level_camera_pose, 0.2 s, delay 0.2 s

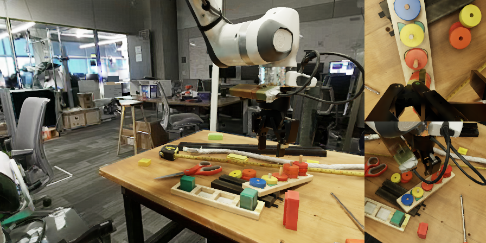R 229 215 579, -4 100 -3, -39 1 92, 59. Camera 298, -1 22 98, 100 3 0
R557554395496600497461501592059

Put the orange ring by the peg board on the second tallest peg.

R549558398500600499475501597058
